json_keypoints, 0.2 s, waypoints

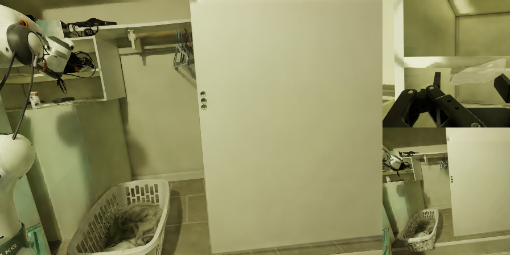R 702 -492 1023, 53 -79 -30, 83 56 0, 71. Camera -608 -104 859, 72 -66 -22, -69 -72 -9
{"arm": {"points": [637.6, -397.6, 1059.3, 664.2, -517.6, 1022.8, 739.3, -466.9, 1023.2]}}

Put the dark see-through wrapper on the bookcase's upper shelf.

{"arm": {"points": [616.9, -367.1, 1083.3, 641.8, -487.8, 1045.7, 719.5, -435.4, 1045.8]}}
